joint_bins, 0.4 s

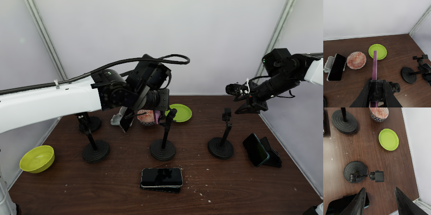R joints 6 95 88 -59 -25 -75, 378 -289 210, 34 45 -83, 94 -13 31, 53. L joints -58 108 103 -36 -29 -33, 347 9 262, 76 -30 -58, -27 -95 14, 22. Camera -88 6 583, 77 0 -63, 0 -100 0

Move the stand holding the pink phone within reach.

128 128 128 128 128 128 146 127 143 153 120 160 149 0
